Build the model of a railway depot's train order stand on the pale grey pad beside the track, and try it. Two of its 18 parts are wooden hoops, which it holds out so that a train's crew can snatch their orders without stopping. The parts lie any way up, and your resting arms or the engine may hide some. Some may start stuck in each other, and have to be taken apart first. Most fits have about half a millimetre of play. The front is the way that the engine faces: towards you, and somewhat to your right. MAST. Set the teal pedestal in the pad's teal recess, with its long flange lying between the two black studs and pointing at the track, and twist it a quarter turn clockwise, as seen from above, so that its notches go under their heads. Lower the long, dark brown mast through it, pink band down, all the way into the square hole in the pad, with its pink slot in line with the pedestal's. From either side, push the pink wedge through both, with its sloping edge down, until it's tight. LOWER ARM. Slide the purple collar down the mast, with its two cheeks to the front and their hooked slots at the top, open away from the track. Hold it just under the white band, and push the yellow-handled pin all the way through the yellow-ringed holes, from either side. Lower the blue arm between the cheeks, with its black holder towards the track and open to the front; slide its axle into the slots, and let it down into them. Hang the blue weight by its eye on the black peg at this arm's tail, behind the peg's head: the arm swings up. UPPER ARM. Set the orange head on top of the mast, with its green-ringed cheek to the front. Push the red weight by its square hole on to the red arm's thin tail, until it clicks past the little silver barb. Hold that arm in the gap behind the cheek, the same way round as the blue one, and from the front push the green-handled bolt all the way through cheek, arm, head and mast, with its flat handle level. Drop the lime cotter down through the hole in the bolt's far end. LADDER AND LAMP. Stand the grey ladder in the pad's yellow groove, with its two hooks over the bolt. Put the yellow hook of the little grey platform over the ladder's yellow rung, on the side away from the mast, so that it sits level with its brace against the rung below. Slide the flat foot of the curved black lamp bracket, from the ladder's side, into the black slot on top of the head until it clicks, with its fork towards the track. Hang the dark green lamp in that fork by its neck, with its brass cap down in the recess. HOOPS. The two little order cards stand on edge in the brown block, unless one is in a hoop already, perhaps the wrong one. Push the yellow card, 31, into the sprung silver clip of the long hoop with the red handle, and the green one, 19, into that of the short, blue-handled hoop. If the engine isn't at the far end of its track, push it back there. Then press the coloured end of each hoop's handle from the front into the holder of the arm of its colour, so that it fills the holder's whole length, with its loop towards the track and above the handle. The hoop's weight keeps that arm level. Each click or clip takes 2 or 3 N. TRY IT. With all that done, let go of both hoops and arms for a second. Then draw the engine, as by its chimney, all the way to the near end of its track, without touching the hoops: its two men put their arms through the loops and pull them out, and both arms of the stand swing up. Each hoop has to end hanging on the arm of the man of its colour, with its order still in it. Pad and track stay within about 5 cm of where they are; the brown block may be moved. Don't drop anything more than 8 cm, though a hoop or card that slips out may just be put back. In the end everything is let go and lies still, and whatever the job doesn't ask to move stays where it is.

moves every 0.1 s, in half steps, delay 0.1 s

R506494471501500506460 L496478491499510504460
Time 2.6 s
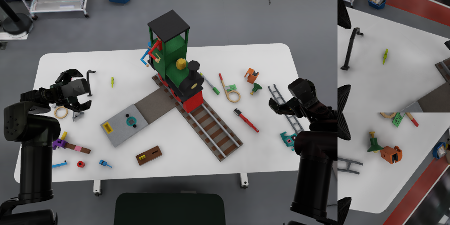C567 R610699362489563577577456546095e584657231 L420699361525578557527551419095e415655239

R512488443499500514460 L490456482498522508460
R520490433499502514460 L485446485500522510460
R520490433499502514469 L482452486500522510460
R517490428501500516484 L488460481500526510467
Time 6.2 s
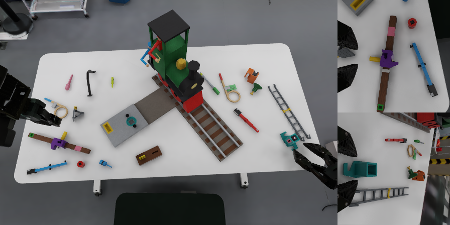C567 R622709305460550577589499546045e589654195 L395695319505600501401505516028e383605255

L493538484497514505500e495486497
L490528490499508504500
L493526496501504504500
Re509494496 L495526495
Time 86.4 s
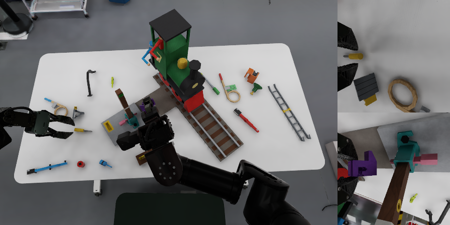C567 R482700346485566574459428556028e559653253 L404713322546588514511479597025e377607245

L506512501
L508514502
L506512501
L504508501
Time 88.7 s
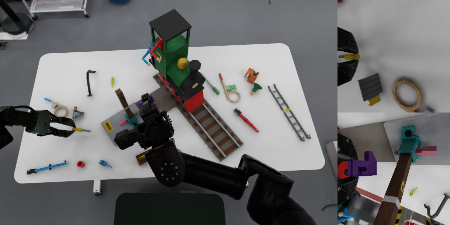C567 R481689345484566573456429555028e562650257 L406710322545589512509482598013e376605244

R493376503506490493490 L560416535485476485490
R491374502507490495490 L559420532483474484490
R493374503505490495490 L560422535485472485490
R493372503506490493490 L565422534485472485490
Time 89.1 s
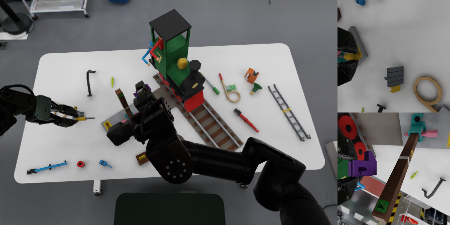C567 R480667344482566573449430550028e565642265 L416695327551586511489494599013e375600244

R490374500508482489490 L563422533483472484490
R486380497509476486490 L563420533483474484490
R488404498510474482490 L563420533483474484490
R484420497510472480490 L563420533483474484490
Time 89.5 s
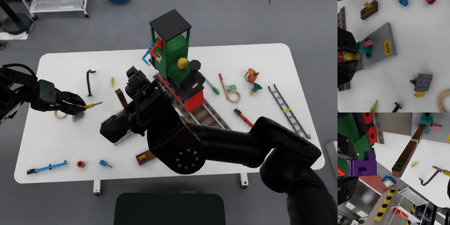C567 R477645343478565573436434540028e567632274 L427680333557581511468510594013e376596247

R487450493510474480490e523440529 L557428532486476487490
R489462496510476484490e524444523 L551434529488478487490
R493480496507480485490 L540448523490482490490
R491484496507480485490 L538448522490482490490
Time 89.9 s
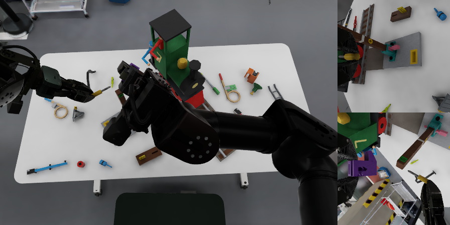C567 R474635342473564572422441523028e571621279 L438668338563577512454524585013e379593252

R487490493506478483490 L542444525488480489490
R491490494505482485490 L540448525490482490490
R493492496507482485490 L540448525490482490490
R489498494508478483490 L540446525486480489490
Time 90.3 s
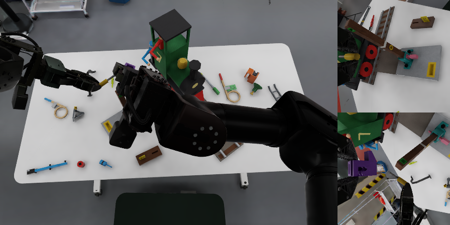C567 R472633340470564571414450509028e573616281 L445658342566574514445535576013e382590257

R491498496505482487490 L538446522490482490490
R493498496505482487490 L538446524490482490490
R491500496506478483490 L540444525486480489490
R493500496505482485490 L540448523490482490490
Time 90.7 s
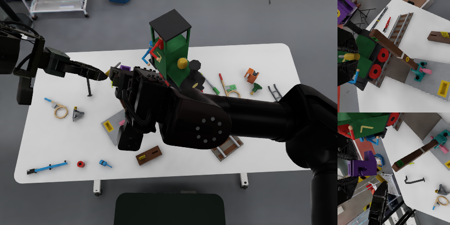C567 R469633338466565568409459493028e575611282 L452649345569571517437546563013e386588261

R492498498507482485490 L540448523490482490490
R489500494506478483490 L540446523486478489490
R491500496505482485490 L540446523490482490490
R490498498507482487490 L538446522490482490490
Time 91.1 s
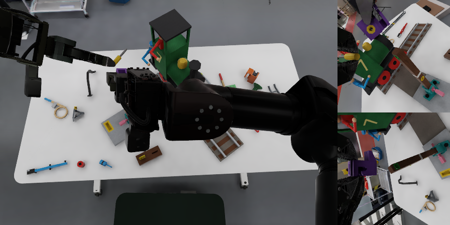C567 R467634337464566566407470479028e575606284 L460639350571568520433555549013e391585266

R487504493505480485490 L538448522488480489490
R491502494505482485490 L539448520490482490490
R485502493508478483490 L520470512495492495490
R482506490508472479490 L507490506
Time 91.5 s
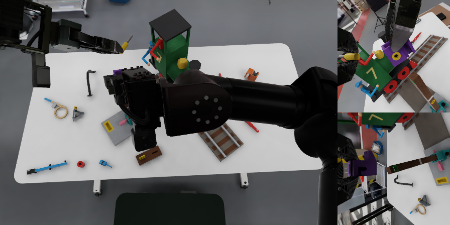C567 R465634336462567563408481465028e574601285 L467630353572565524431563537013e394583269

R482514490507470477490
R483518492508472479490
R489514496505482487490
R494514499503492495490
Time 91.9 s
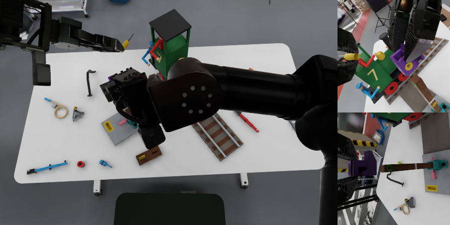C567 R462637334459570559416496447028e572595286 L467629354572565524431563536013e395583270

R496516501501496496490 Le498488498
R498520498 Le498488498
R496518497500496498490
R496516497
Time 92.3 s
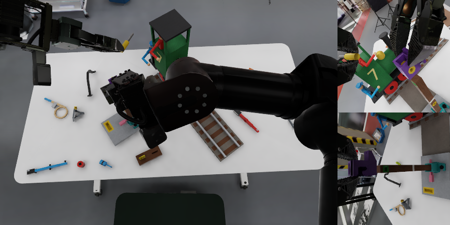C567 R462640334459570558417498444028e571595287 L467629354572565524431563536013e395582270

R498518498501496496490
R498514498
R498508500
R498504500
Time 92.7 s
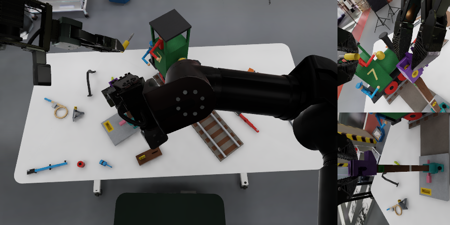C567 R462642333459571558418500442028e571595287 L468629354572565524431563536013e395582270

hold
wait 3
R498508500
R498512500
R500512500
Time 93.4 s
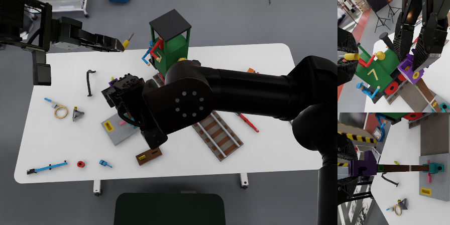C567 R461643333459571558418500442028e571596287 L468629354572565524431563536013e395582270

R500510500498502500490
R500512500
R500514498
R500516498
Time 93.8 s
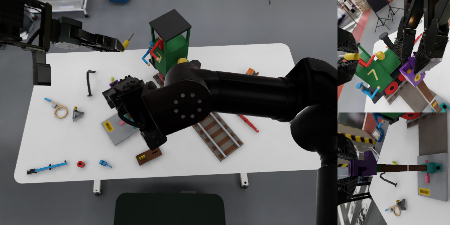C567 R461646333460571557418500443028e570597286 L468629354572565524431563536013e395582270

R500508500
hold
hold
hold
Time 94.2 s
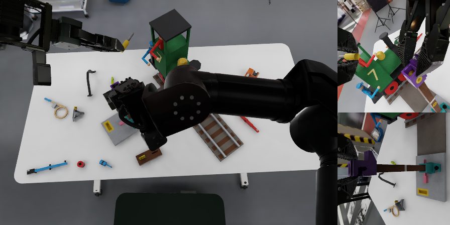C567 R461647333460571557418500443028e570598286 L468629354572565524431563536013e395582270

R500510500
R500518500
R500526498
R500526498
R500526498500500498490
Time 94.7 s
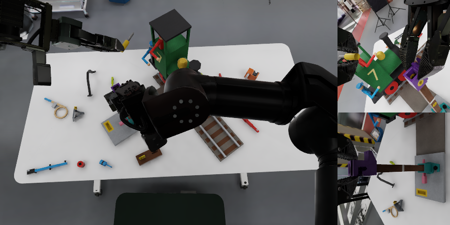C567 R461650333460571558418500443028e570599286 L468629354572565524431563536013e395582270

R500526498
R500528498
R500532498
R500536498
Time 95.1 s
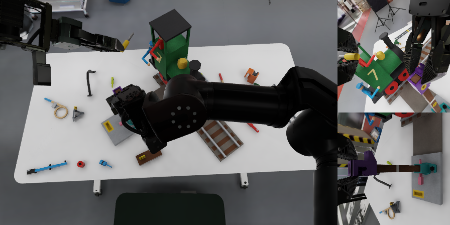C567 R461655333460571558418501443028e570602286 L468629354572565524431563536013e395582270

R502538500
R500540500
R500540498
R500542498
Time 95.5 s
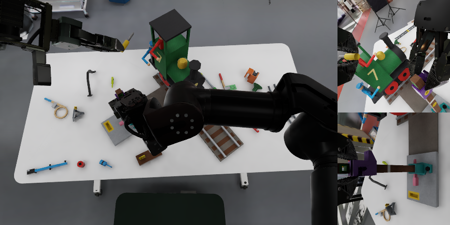C567 R461662333460571558418501443028e570605285 L468629354572565524431563536013e395582270

R500542498
R500540498
R500540498
R500540498
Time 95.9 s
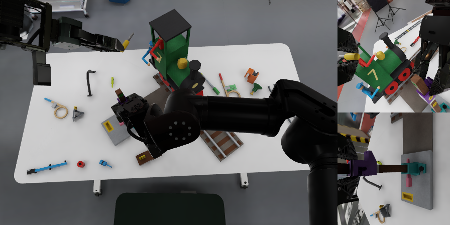C567 R461670333460571558418500443028e570609284 L468629354572565524431563536013e395582270

R500542498
R500526498
R500522498
R498520500
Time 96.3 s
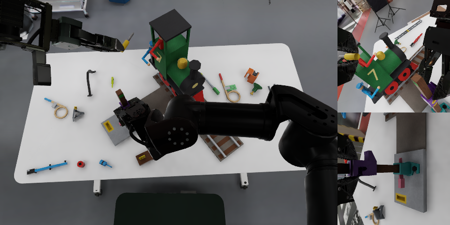C567 R462676333460571558418500443028e569612283 L468629354572565524431563536013e395582270

R500526498
R500516498
R500512500
R498514500
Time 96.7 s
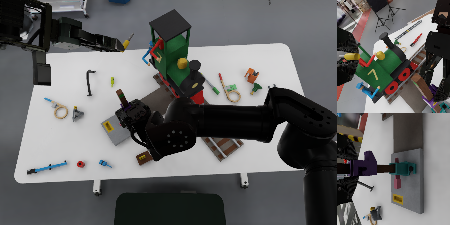C567 R462679333460571558418500443028e569614283 L468629354572565524431563536013e395582270

R500518500
R500518498
R500516500
R498510498
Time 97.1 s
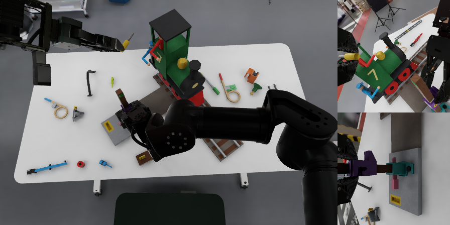C567 R462682333460571558418500443028e569615283 L468629354572565524431563536013e395582270

R500504500
hold
hold
L491528492499502506490
L483556484500502512490
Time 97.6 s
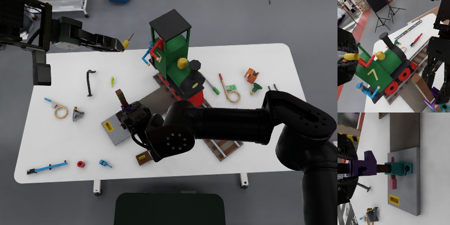C567 R462683333460571558418500443028e569615282 L467630354572565524431563537013e395582269

L477576481498504518490
L483552484498502512490
L487548485500502512490
L481560484501504515490
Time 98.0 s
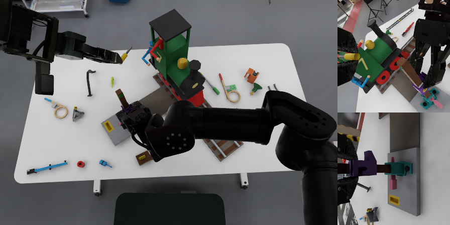C567 R462683333460571558418500443028e569615282 L464640351566572523426556538013e393584268

L476576477498506518490
L483552484498502512490
L482550486500502512490
L477560483501504516490
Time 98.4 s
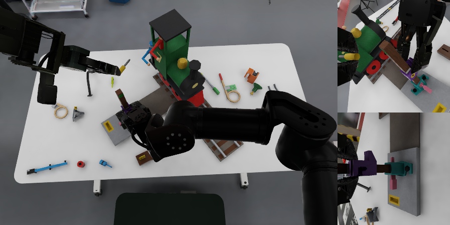C567 R462683333460571558418500443028e569615282 L460651348560578521422549540013e391586267

L474574476500506518490
L483550484500504512490
L479550481501504513490
L473558480503504517490
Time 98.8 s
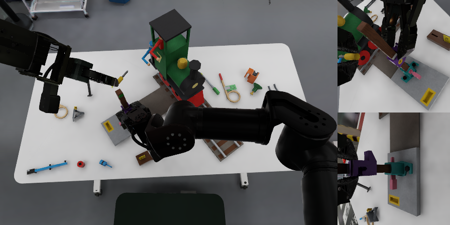C567 R462683333460571558418500443028e569615282 L456662344552583520419541542013e390589266

L469572473502506521490
L481548482501504513490
L479546481501504513490
L470556479504506519490
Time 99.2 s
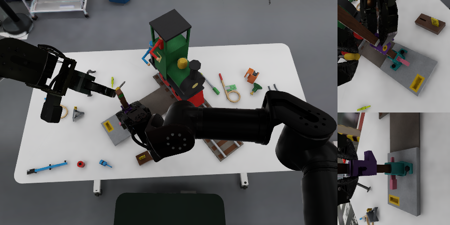C567 R462683333460571558418500443028e569615282 L452673341544588520417531546013e388591264

L467568471504508521490
L480546479501506513490
L475546481503506515490
L468552479508508520490
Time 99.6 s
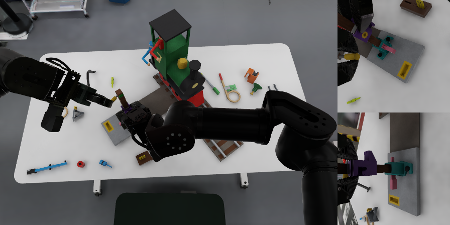C567 R462683333460571558418500443028e569615282 L446683337534592521416520550013e387594262

L464566468508510522490
L462564468511512525490
L462562468513514525490
L473546472509512518490
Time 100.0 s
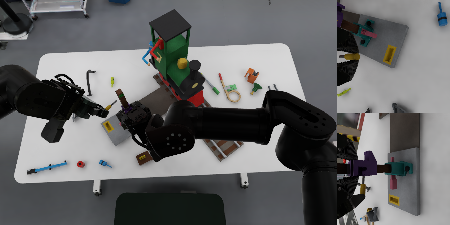C567 R462683333460571558418500443028e569615282 L439694332521594527418502557013e384596259

L473540474512512521490
L470540477519516524490
L474540466521518525490
L478530469521518525490
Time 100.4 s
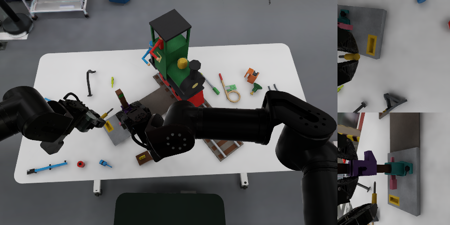C567 R462683333460571558418500443028e569615282 L433702328508593537425481564013e381599255

L489512473524518521490
L496502479527520520490
L505490476527520516490
L511482478528518514490
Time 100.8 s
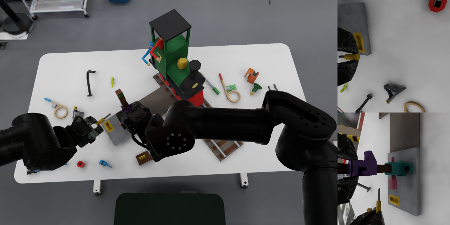C567 R462683333460571558418500443028e569615282 L431703324501585553439458567013e378601249

L521468478530518512490
L529458477532518511490
L538446475533518507490
L540438474532518504490
